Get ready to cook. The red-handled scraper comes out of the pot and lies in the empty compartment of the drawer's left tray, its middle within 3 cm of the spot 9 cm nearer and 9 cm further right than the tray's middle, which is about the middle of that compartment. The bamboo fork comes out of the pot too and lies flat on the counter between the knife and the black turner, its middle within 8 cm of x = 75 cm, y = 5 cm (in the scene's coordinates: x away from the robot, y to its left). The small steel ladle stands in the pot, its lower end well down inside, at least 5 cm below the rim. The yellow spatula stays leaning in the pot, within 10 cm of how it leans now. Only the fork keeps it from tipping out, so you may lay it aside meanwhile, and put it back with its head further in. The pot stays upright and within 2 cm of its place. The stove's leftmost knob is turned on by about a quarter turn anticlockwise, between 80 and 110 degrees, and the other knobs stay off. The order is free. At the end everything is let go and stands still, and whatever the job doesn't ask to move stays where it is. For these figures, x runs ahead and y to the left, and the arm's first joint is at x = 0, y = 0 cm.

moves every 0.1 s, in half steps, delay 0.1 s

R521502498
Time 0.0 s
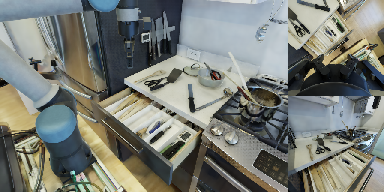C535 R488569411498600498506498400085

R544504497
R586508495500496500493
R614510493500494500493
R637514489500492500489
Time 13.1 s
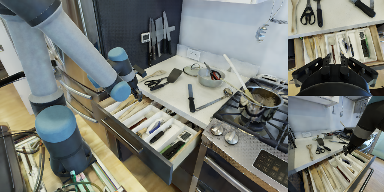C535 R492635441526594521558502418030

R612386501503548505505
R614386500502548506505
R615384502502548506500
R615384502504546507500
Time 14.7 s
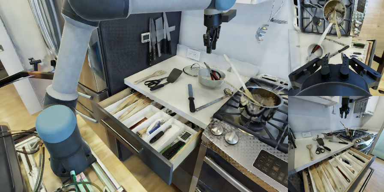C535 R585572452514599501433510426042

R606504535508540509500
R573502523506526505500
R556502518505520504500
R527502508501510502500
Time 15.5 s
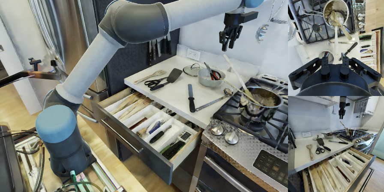C535 R605573459509600503416509447042

hold
R509514492
R515528483
R525556469
R531570460
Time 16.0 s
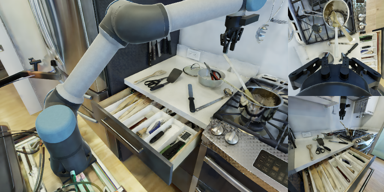C535 R606576457509600503416509447042

R525574466
R516568477
R504554492
R502542496
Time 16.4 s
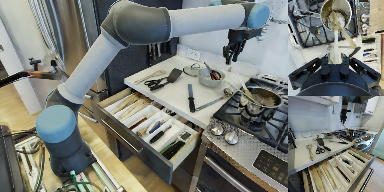C535 R610589452509600503416509447042

R500520500500500500460
R500510500500500500460
R500504500500500500461
R498504501500500500476
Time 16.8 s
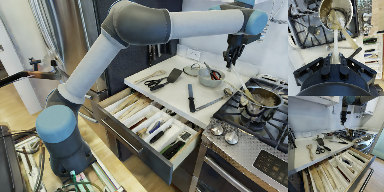C535 R611592452509600503416510447021

R497502499500500500482
R497502499500500500482
R500500500500500500482
hold
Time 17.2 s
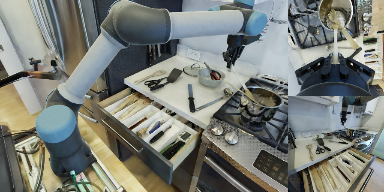C535 R611593452509600503416510447018

hold
hold
hold
hold
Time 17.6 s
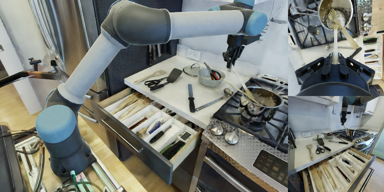C535 R611593452509600503416509447018

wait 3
R506490491505500504490
R512484485510500508490
R518480476513500508490
R519486475511500509490
R515506480500500500490
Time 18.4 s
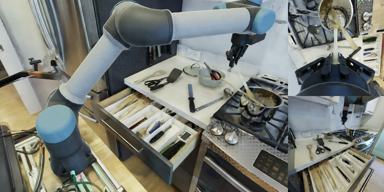C535 R612590449505599509415509448018

R511526488491500494490
R505540494484500487490
R505536494485500488490
R504534495482500488490
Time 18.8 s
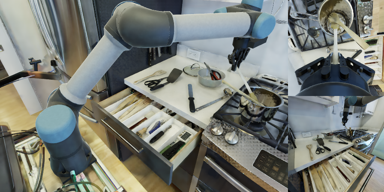C535 R615595446509600504415510447018

R503534493483500490490
R501530497486498490490
R498530501490498492490
R498516504495500496522
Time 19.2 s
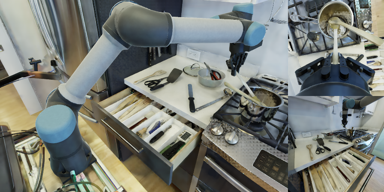C535 R616601445515599494416510446018

R496506505499500498522
R498500504500500500522
R497502502500498500513
hold
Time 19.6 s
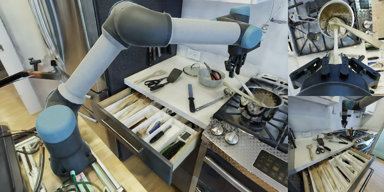C535 R615602445517598493416511446039

hold
hold
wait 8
R499478503
R498456504
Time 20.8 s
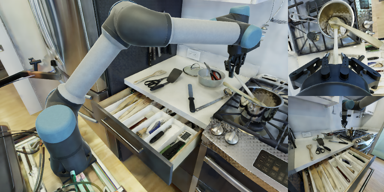C535 R615602446517598493417510446040

R486422493503490501500
R474406476506478501500
R455434441513456505500
R446474413517442508500
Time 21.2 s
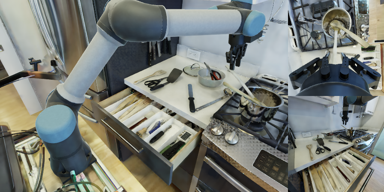C535 R612589444516599497422511438040

R438506395520432508505
R440506393522432507505
R448510405519440506505
R454508415516448506500
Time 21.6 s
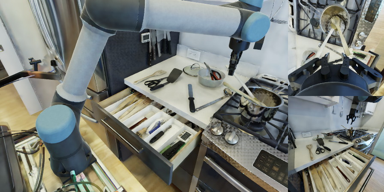C535 R600588426509598515452517414045

R468506439511464505500
R476504454508472504500
R490504475504488502500
R495504486
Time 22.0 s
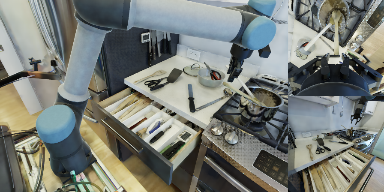C535 R595589416502597523473522406045

R501504494
R502502496
R502502496
R502502496
hold
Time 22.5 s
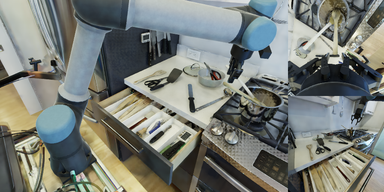C535 R594589415502597523474523406045

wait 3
R513516501
R524528500
R547552502499502503500
R560564503
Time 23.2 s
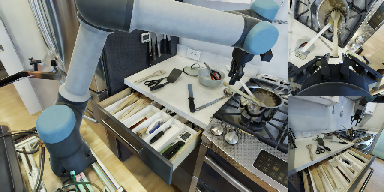C535 R597592415501597523474523406045

R552572506501502504500
R534568508
R514554510
R507542510
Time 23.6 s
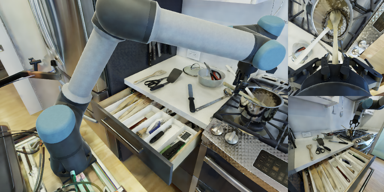C535 R605604416499597523472522407045

R500522507500500500460
R499512506500500500460
R498502504500500500460
R498502504500498500472
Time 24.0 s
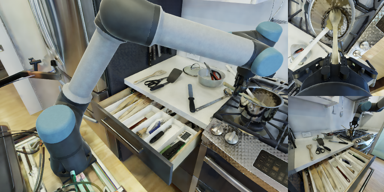C535 R606608417500597523472522407028

R498502504500498500478
R498502504500498500478
R499502503500500500478
hold
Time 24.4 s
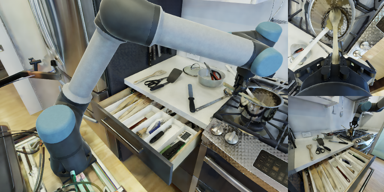C535 R606608417500597523472523407022

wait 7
R489486502
R481472503
R465432505487494495490
R456404503473488489490
R440378514464478479490
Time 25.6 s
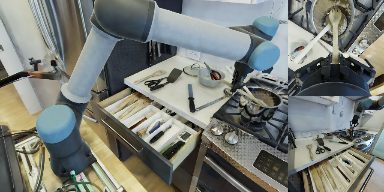C535 R601602418500598519474519405022

R431374523465472473490
R416402550477460462490
R406434568489452455490
R398474591499444455490
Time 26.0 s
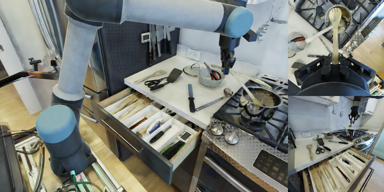C535 R588584424516599502496503400022

R398490596502442457490
R402520601504444471490
R405538598504448478490
R412558598500452490490
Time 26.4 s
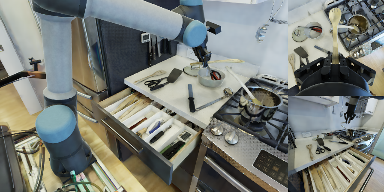C535 R570586442536592513532501405022

R415566596501454494490
R419574594500456500490
R419578594500456500490
R424588588500460500490
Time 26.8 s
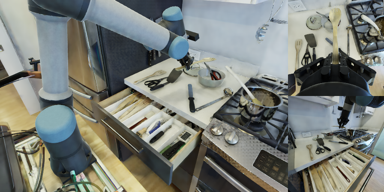C535 R554599459533591524558500419022

R431596583500462500490
R449610561500472500490
R465618545500480500490
R484612523500492500490
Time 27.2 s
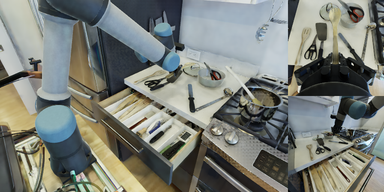C535 R543617473527591530574500433022

R495598513
R501568504
R501548502
R500520500
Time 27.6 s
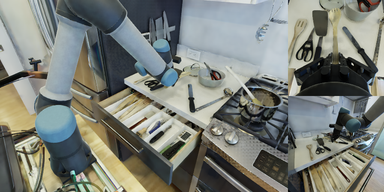C535 R541634476526591531576500435022

R502508499
hold
R503496501
R503496501
R503496501
R503496501
R503496501
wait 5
R500516500
R500532500
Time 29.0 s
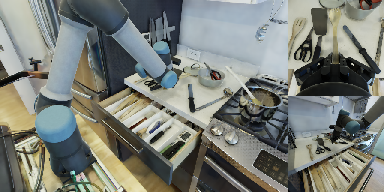C535 R541636476526591531576500435022

R499548498
R498552497
R496546498
R496538498
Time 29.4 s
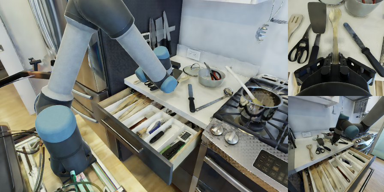C535 R541643476527591531576500435022

R496522498500500500516
R496514498500500500516
R496508498498500501516
R496510498498500501509
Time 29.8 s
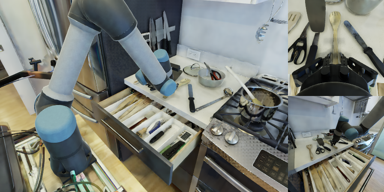C535 R542645476527591531576500435034

R496508498
R497506499
R497504499
hold
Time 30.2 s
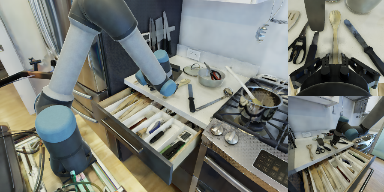C535 R541646476527591531576500435038

hold
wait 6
R500476500
R500454500
R511420488493476500500
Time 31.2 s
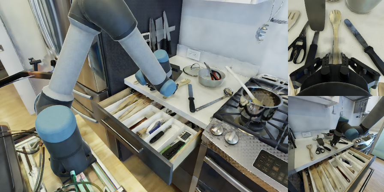C535 R541645475527591531576500435038

R525402476486454500500
R546412457474416498500
R557436445470398499500
R565456436464384498500
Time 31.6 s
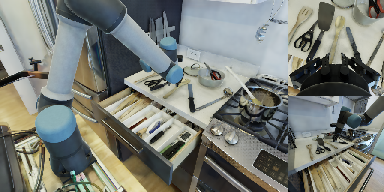C535 R545631470516595527594495465038

R565456436464384498500
R570462440464384493500
R577468443466384489500
R589482454470384481500
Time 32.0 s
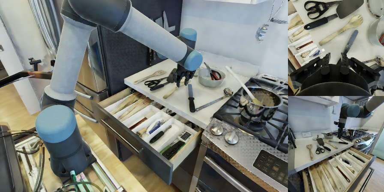C535 R556625459503599511592493540038

R598490460474384476500
R612502472482386466496
R620508481487386460500
R624516491492388457494
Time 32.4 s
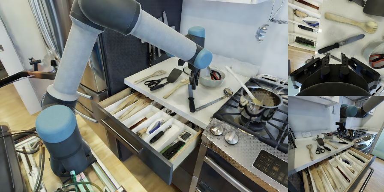C535 R574624454516599502539492592036

R621518493492392460500
R609522494494404463500
R600522495495414467500
R580538501496438476500
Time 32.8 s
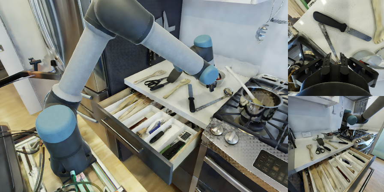C535 R594628453535592515472495596032

R571550505498458482500
R546552507500482493500
R533540506501494497500
R517520503
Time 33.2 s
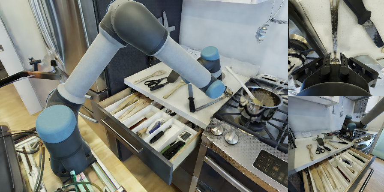C535 R605637455539589523448500586032

R512506499
R506496498
R505496497
R505496497
R503496498
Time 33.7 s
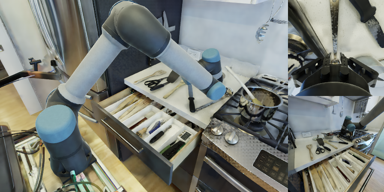C535 R606639455539589523449500586032

R502496499
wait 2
R511508505
R521520510
R526532514
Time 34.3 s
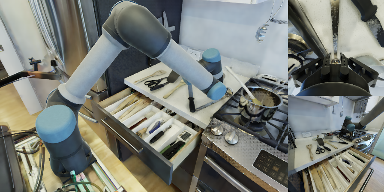C535 R607639455539589523449500586032

R522538511
R511536509
R503530505
R498518504
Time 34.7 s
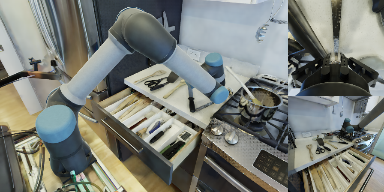C535 R611645457539589523449500586032

R498510504
R497506502
R497504502
R497504502
R497504502
hold
R498504501
R500504500
R500504500
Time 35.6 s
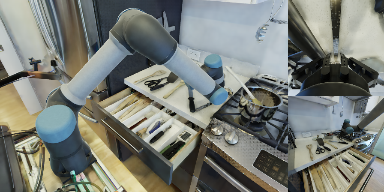C535 R611646457539589523449500586032

R500504500
hold
R500504500
R500504500
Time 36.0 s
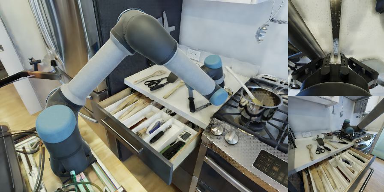C535 R611647457539589523449500586032

R500504500
R500504500
R500504500
R500504500
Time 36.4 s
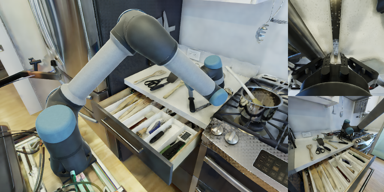C535 R611648457539589523449500586032

R500504500
R500500500
hold
R499498498
R499498498
R499496498
R500494500
R500496500500500500469
R500496500500500500469
R500496500500500500471
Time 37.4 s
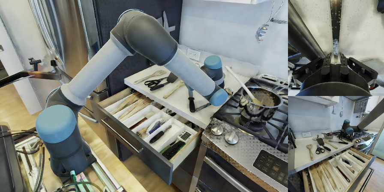C535 R611648457539589523449500586022

R496490498500500500485
R498490497500500500485
R496492498500500500485
R502494499
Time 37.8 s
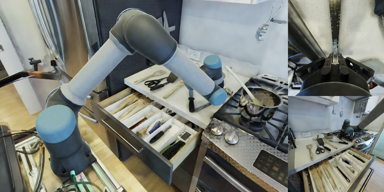C535 R610647456539589523449500586016

R502494499
R502494499
R502494499
R502494499
R502496499
R502496499
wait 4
R500478500
R499456498
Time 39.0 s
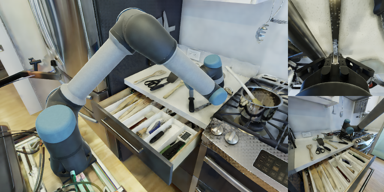C535 R610646456539589523449500586016

R472430473
R445422448
R417430414
R409442398
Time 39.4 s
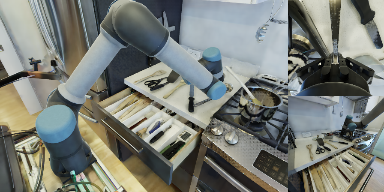C535 R604635450539589523449500586016

R415432386499504503490
R429412389497508507490
R460388399496516512490
R478378406496520515490
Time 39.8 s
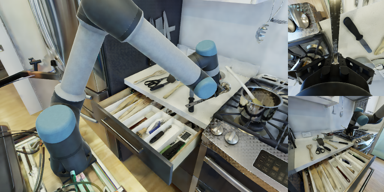C535 R590620431537590521452500588016

R522388425499540523490
R552406438502556528490
R585442464507570532490
R591466477509572530490
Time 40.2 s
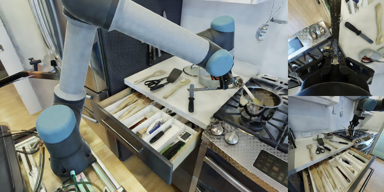C535 R594601418528595512477494597016

R588488491507566529490
R579492492508558526490
R557500495506540520490
R543502495505530514490
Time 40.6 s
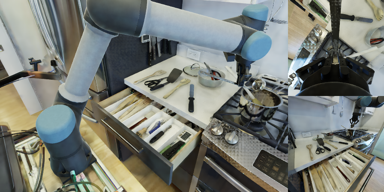C535 R609596416515598509518488598016

R521506498500514507490
R511506498501506504490
R500510500
R501510502
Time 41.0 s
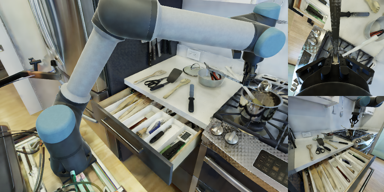C535 R613596415512599509528488595016

R501510502
R501510502
R500506500
hold
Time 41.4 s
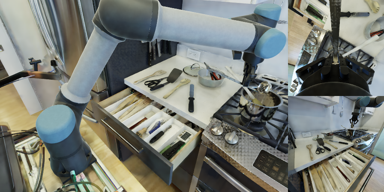C535 R613596415511599509528488595016

hold
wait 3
R512514499503502508490
R522526497506502515490
R539540493510502525490
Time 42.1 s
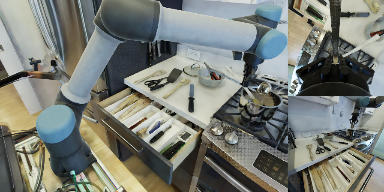C535 R614598415508599510528488595016

R544546490510502529490
R545550489511502527490
R541548489507502522490
R535546488505502514490
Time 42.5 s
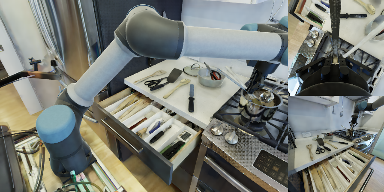C535 R621605414493599515531488594016

R534544489503502508490
R525538490
R522532493
R513518494500500500514
